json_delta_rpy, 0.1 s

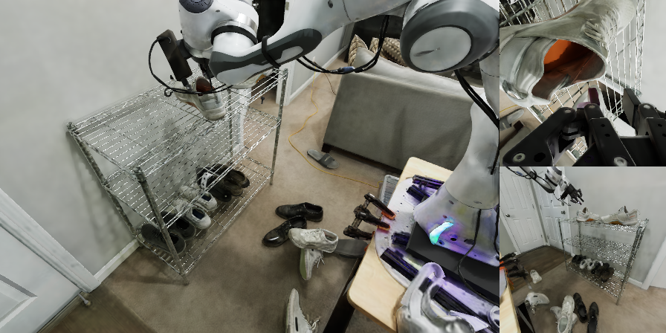R 827 110 317, 54 -46 -71, 71 -20 67, 29. Camera 204 665 650, 43 -57 -69, -79 -61 1

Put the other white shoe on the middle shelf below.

{"arm": {"position": {"x": 0.6, "y": 3.0, "z": -0.5}, "rotation": {"roll": -0.1, "pitch": -0.4, "yaw": -0.4}, "grip": 0.34}}
